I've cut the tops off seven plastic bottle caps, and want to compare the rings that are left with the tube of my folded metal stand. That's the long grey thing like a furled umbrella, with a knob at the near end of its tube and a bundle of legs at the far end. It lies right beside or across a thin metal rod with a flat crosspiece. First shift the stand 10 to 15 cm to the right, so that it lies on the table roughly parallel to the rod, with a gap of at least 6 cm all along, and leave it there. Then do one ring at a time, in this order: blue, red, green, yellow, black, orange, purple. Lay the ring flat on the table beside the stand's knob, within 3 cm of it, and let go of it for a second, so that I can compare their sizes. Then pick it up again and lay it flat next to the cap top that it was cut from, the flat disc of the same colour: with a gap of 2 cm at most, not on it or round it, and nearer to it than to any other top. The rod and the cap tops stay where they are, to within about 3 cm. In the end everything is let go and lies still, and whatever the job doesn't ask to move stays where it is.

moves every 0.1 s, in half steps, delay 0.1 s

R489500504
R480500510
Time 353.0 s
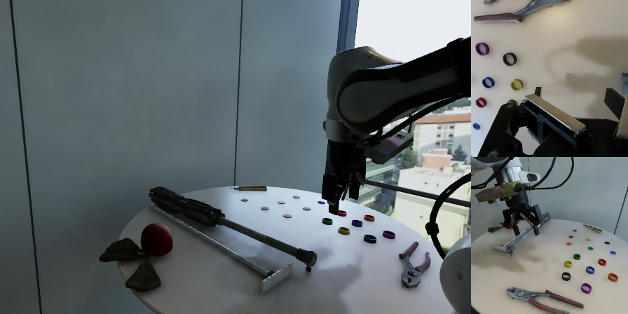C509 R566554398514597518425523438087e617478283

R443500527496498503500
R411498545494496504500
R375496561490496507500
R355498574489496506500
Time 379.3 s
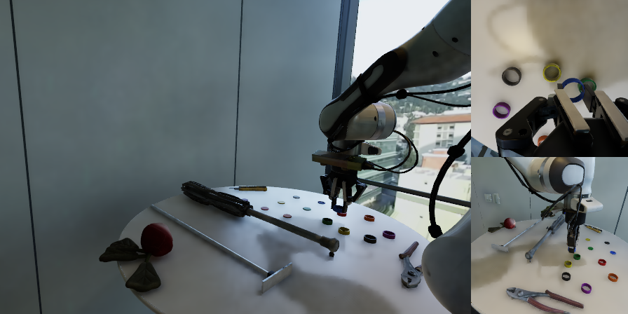C509 R583570447501600505431497572032e593463331

R526512682488498501490
R524510681488496501490
R522510680489496504490
R521510682489496504490
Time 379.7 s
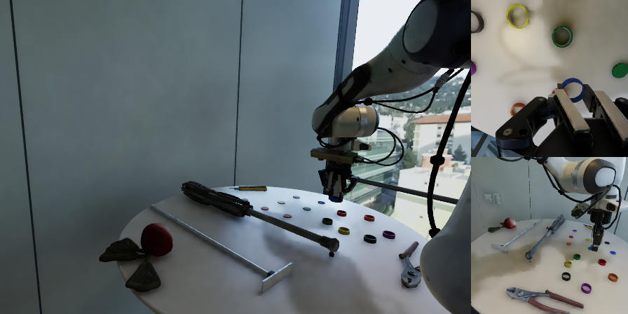C509 R590570472502600504431498573032e588469354

R520512679491496505490
R518514678491496505490
R511528657491494505490
R503540636491494505490
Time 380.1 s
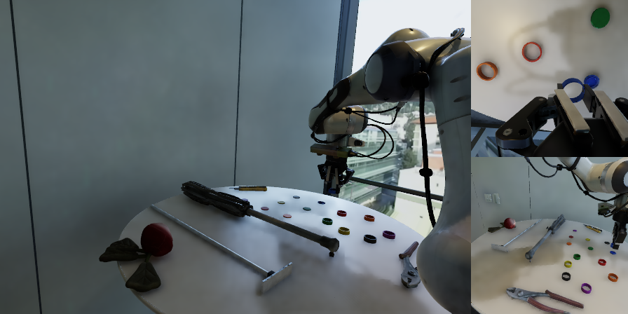C509 R597570496502600503432499573032e586480374

R489552599493494506490
R480556568493494506490
R472546540495494506490
R468530521495494506490
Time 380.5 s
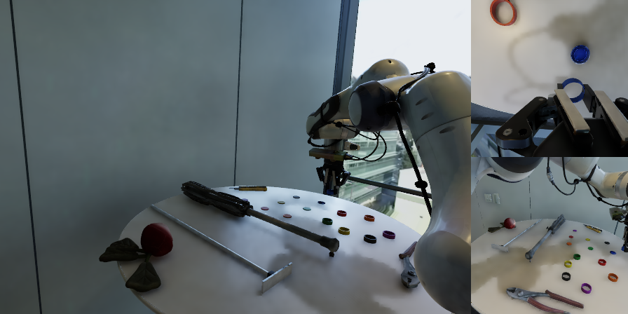C509 R600577507504600502432501573032e586491386

R469516510494494508490
R469506505496494509490
R469504501496494509490
R470506499494494508490
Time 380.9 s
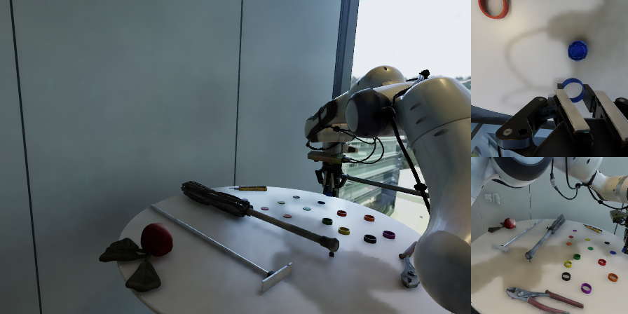C509 R600578509504600503432501573032e586494389

R468508498494494508490
R473508501495496506490
R484506501497498505490
R495504502
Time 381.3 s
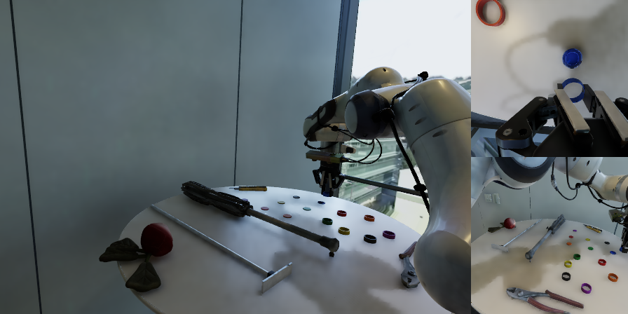C509 R596579509500600500430500572032e586495389

hold
hold
hold
hold
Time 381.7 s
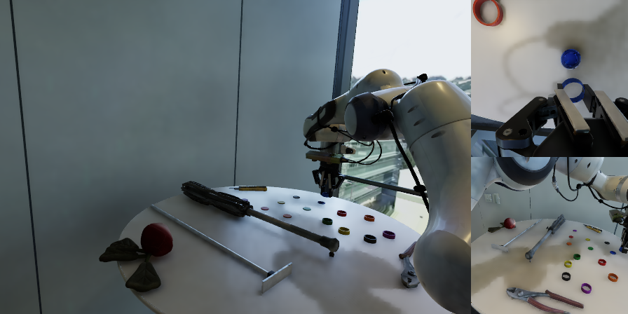C509 R597579509500600500430500572032e586496390

hold
R499500502
R500500504
R503510508
R505520513
R506532511
R504536511
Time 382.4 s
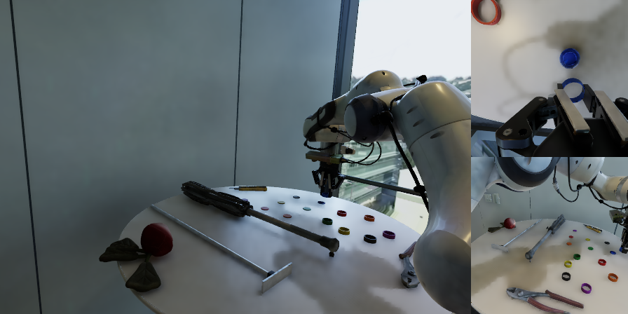C509 R597581510499600500430500572032e586497391

R502530510
R502522510
R501510512
R503504512
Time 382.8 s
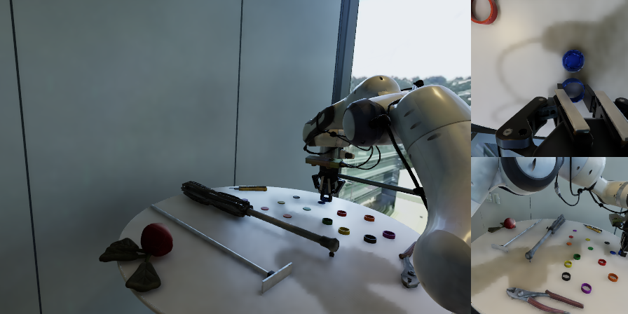C509 R597585509499600498430501572032e586499392

R503502512505500498520
R503504512505500498520
R501504512505500498520
R502504510504500500512
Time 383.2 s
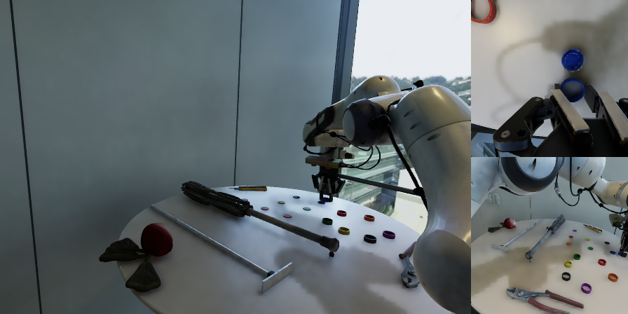C509 R597585510500600499430501572048e586499392

R501490507
R501476503
R501450494
R500426485
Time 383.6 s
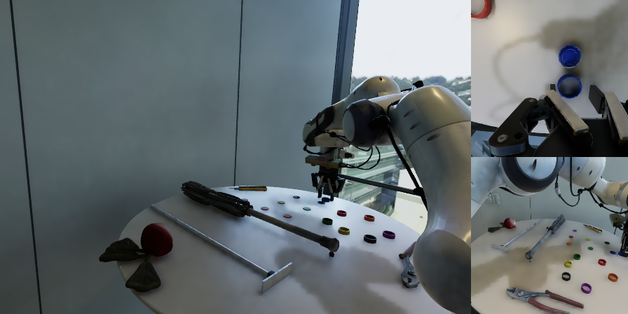C509 R597583512500600501430499572051e586498392

R500422453
R501424421
R503448380494500499510
R504470345493498497510
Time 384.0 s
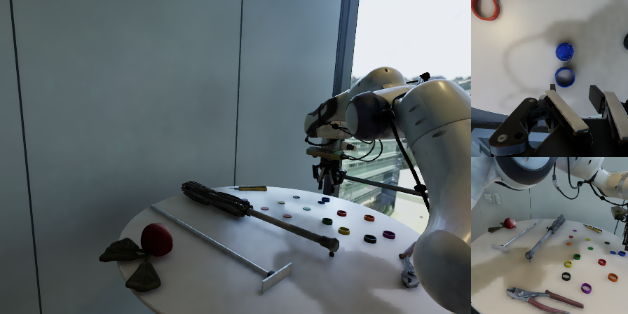C509 R597574509498600503431497572054e587492386

R506486322494498495507
R505494308495498496500
R504504316
R503512327
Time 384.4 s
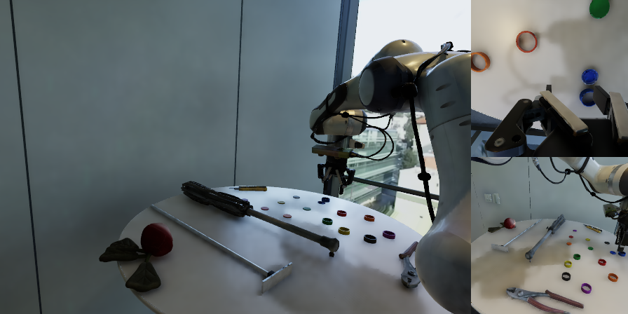C509 R597572489499600500430499571061e587479373

R502520364
R502526397
R503522433
R503518455
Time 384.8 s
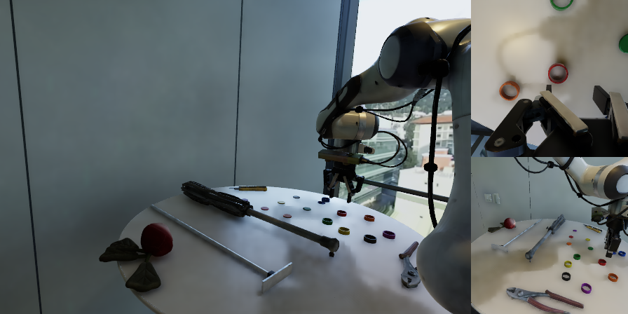C509 R597575475498600500429499571061e588472362

R505510469
R507502477
R506498478
R506494478
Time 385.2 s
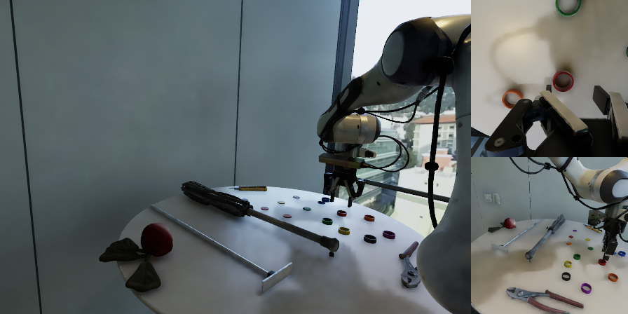C509 R597577474498600500429499571061e588471361

R506494478
R507494479
R504496482
R501496487
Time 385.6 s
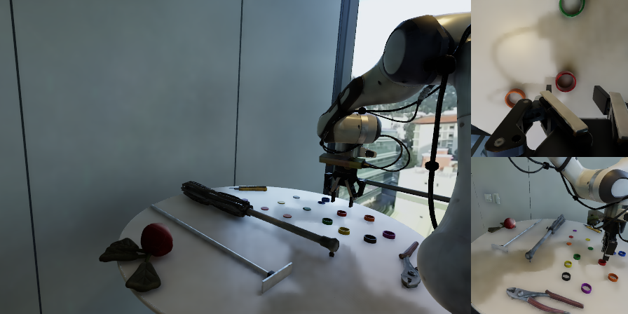C509 R598577472499600500429500571061e588470360

R501498494
hold
hold
R501502503
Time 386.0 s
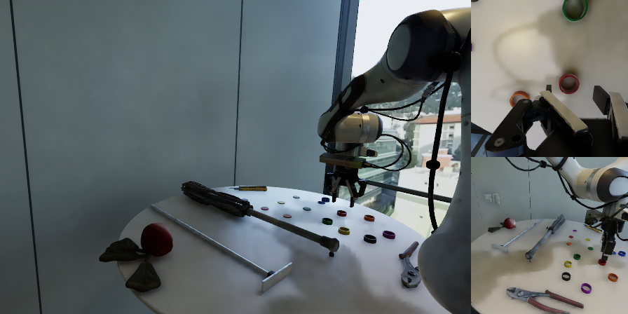C509 R598576471500600500430500571061e588469358

R501502503
R501502503
R501502503
R500502504
R500502504
R501502503
R501502503
R500510504
R500516504
R500530504
R501542503
R499546502
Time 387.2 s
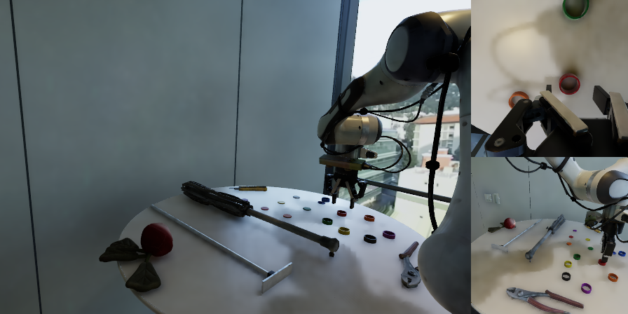C509 R598579472501600500430500571061e588470359

R498544499
R497532501
R496520500
R496510500
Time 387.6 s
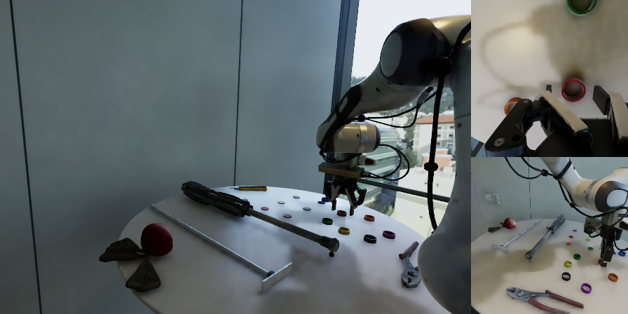C509 R598585472502600500430501571061e588471362

R494504499
R494502499500500504460
R494502499500500504460
R494502499500500504460
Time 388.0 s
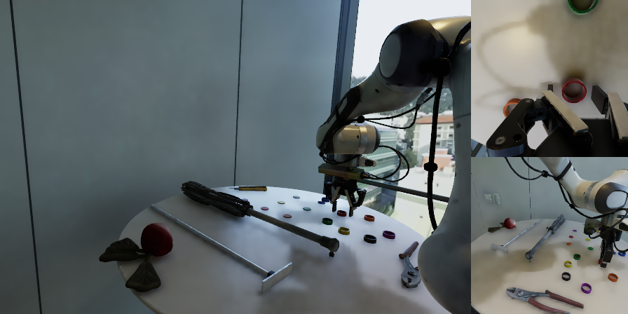C509 R598585472502600500430501571047e588471362

R494502499500500504460
R496502500501500503462
R497502501501498503467
R498488499499498502467
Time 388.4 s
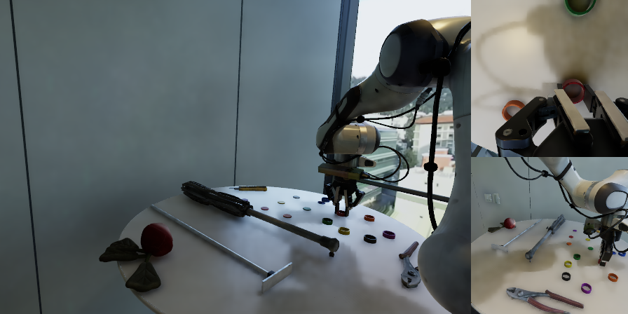C509 R598585472500600500431500572033e588471362

R499476497499498502467
R496446489
R493416481
R480402444
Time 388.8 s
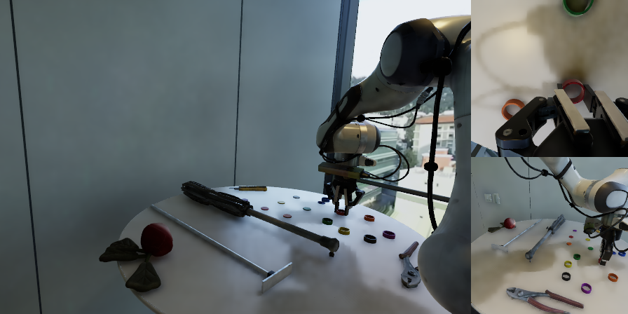C509 R597582472500600501431499572033e588470359

R467400410
R455426373
R449450344495500496490
R446474327496502494490
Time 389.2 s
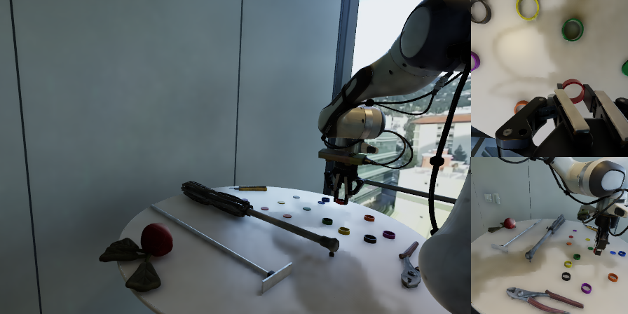C509 R591571461497600501429497571033e590465346

R445484320496502494490
R447488321498504495490
R449488324501504494490
R453488330503504495490
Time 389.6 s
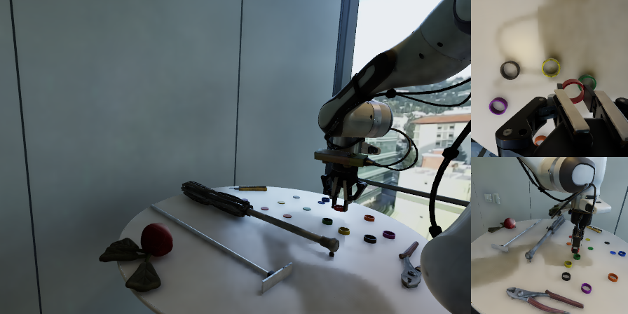C509 R581570438497600499429499570033e594462326

R454488333503504495490
R464488351503504495490
R469488367503504495490
R485488400503504495490
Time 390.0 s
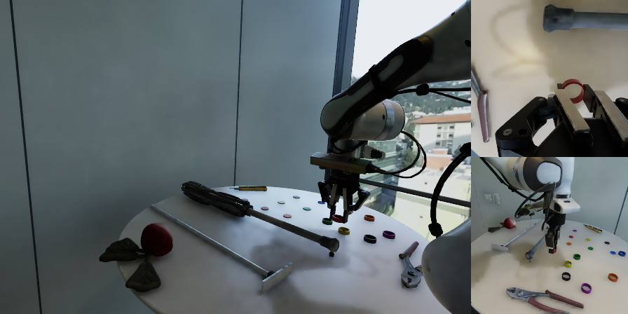C509 R572570417497600500429498570033e599464308

R495488429501504494490
R504490458501504494490
R507490475499504493490
R509492485499504493490
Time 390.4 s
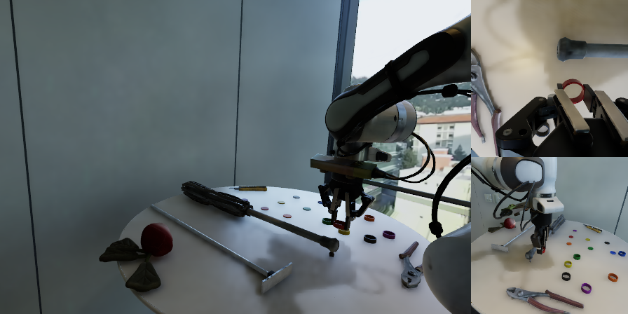C509 R570570410497600501429497570033e601467298

R510492489497504492490
R511492490497504492490
R511490492497504492490
R508490493498502495490
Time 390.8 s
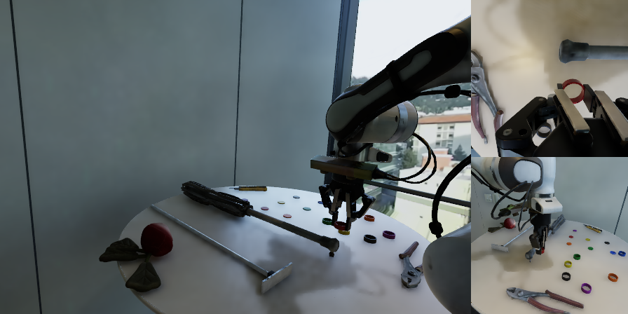C509 R571570409498600500430499571033e601467297

R506490496
R503492499
R501494503
R501498503
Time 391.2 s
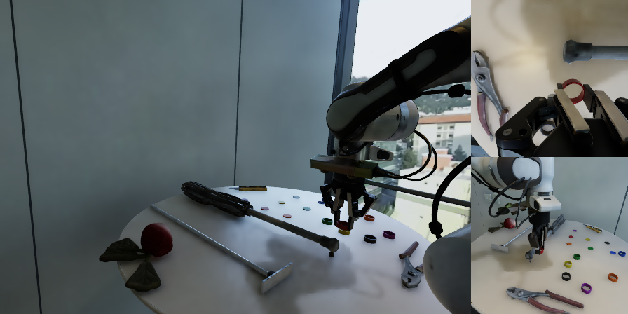C509 R571569408500600500430500571033e602467296

hold
hold
hold
hold
hold
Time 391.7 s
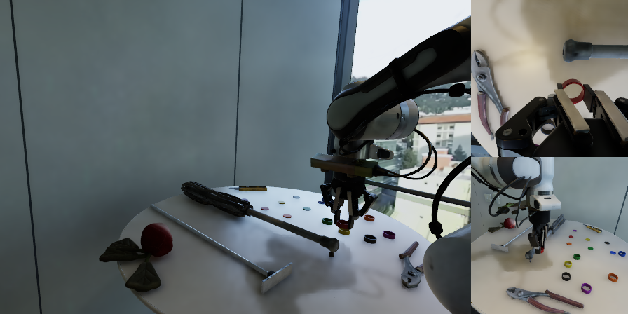C509 R571568408500600500430500572033e602467296

hold
hold
R499510502
R499518502
R501538503
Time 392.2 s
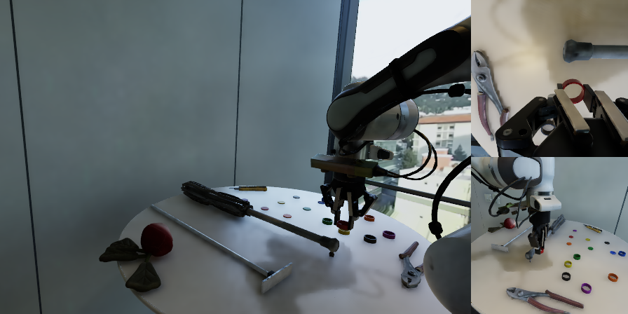C509 R571569408500600500430500571033e602467297

R500556504
R497570505
R497578505
R496570503
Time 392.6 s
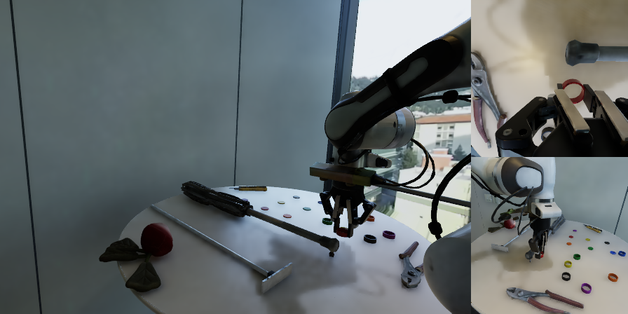C509 R571577408501600498430502571033e601466301

R496560500
R494542499
R494530499506500501490
R495518502506500501490
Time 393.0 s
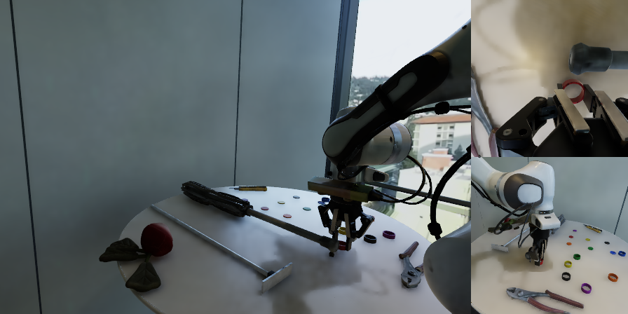C509 R571583407501600497430503571033e600465305

R495512502508502502490
R496508503508502502540
R496508503505502503540
R497508501505502503540
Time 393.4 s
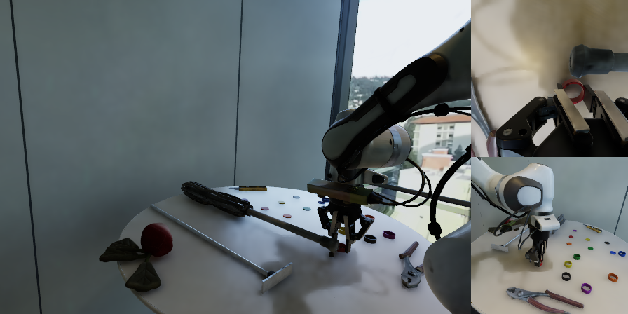C509 R571584407501600497430502571041e599464305

R496508503505502503534
R497506501505502503525
R498504499504502502516
R501500498502500501506
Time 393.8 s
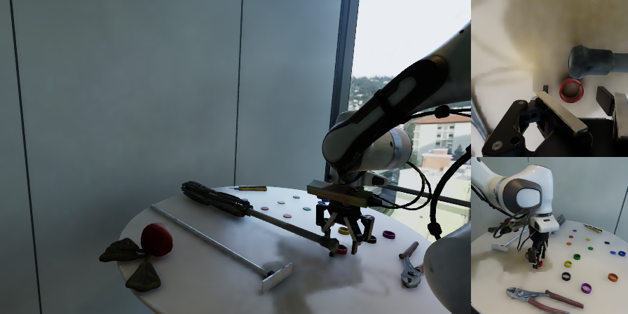C509 R570585408500600499430500571076e599464305

hold
R500496500
hold
hold
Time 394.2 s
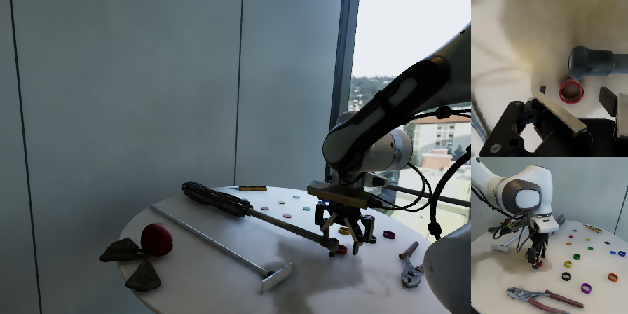C509 R570585408500600500430500571075e600465305

hold
hold
hold
hold
R501502498500500500460
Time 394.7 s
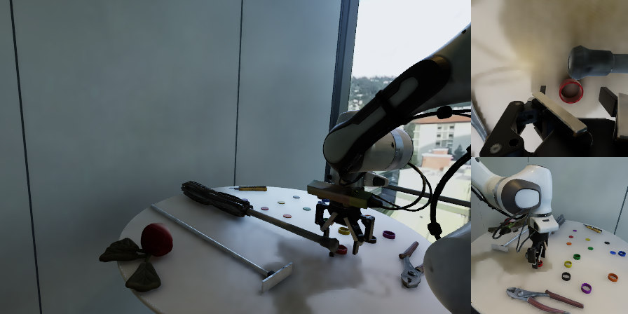C509 R570585408500600500430500571075e600465305

R501504498500500500460
R501504498500500500460
R500502500500500500460
R499500502500500500460
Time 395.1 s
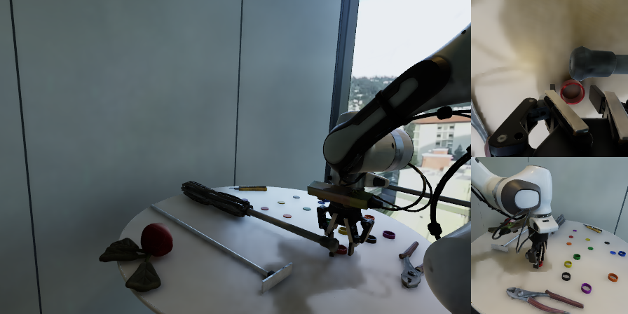C509 R570585407500600500430500571042e600465305

R501500503500500500460
R501500503500500500467
R499500502500500500467
R498484504500500500467
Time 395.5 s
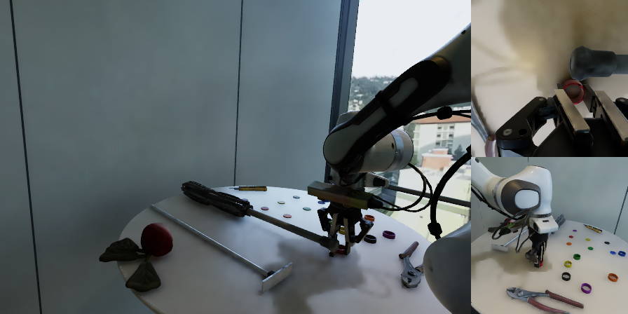C509 R571585407500600500430500571033e600465304

R498470504
R497440530
R497418554498504499490
R487418595496506500490
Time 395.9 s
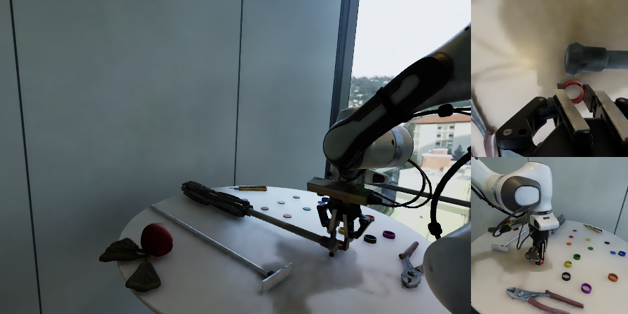C509 R570580411500600503430498572033e599464305

R476432628494508499490
R459464651491510500490
R446494664487512499490
R432512669486514498490
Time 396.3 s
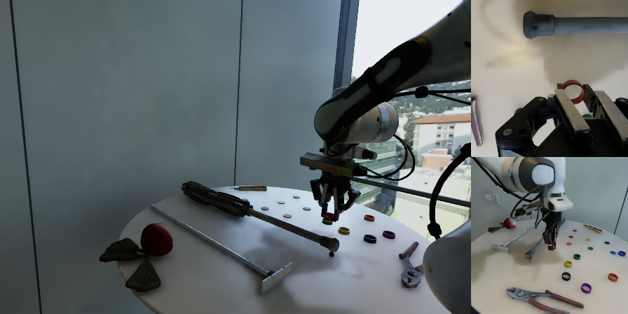C509 R567569429498600506433494574033e595463316

R421520670486514498490
R412518671487514499490
R408516669488512497490
R405512665488512497490
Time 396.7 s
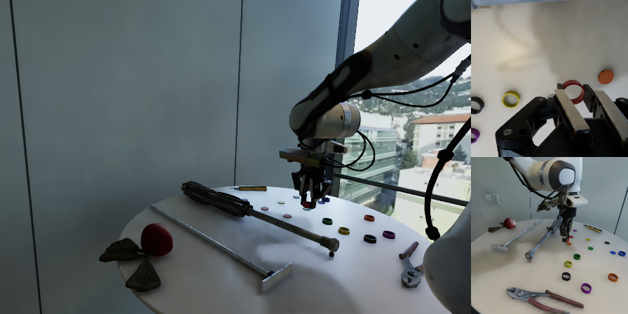C509 R556570454499600505437495577033e587464340

R404512663488514497490
R410522650489514499490
R417536636489512499490
R437548601490510498490
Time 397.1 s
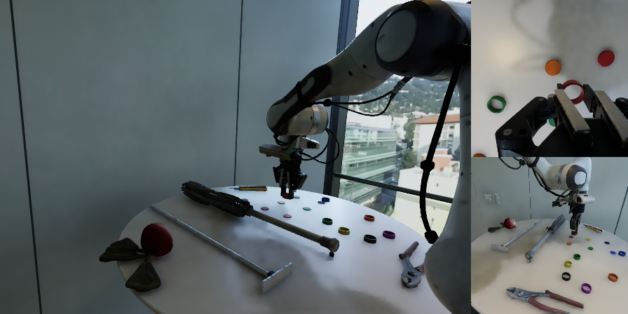C509 R544571475499600504441496581033e579471360

R454554571490508498490
R468544540490506498490
R478530519492504498490
R484516506492502498490
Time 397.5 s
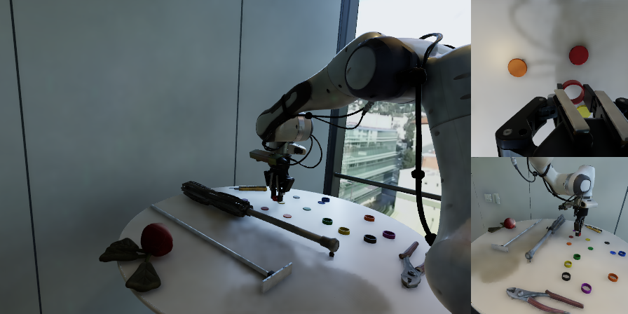C509 R540578484499600503443497582033e574478371

R487506499494502499490
R489502495494502499490
R490502493494502499490
R490504493494502499490
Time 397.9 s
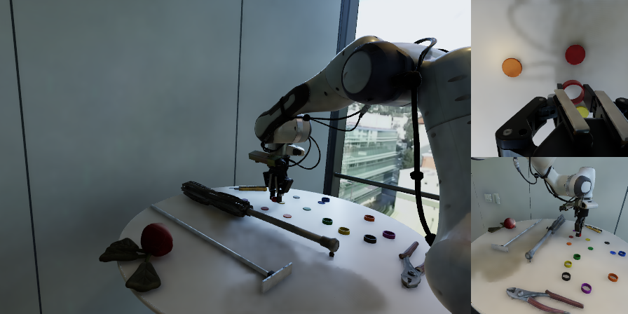C509 R540579485499600503443497582033e574479372

R491504491492502498490
R492504494494502499490
R494504499
R497504501
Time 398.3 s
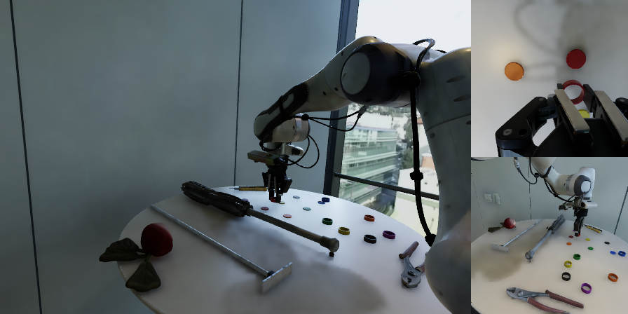C509 R538579484499600500443499582033e573480372

R501504503
hold
hold
hold
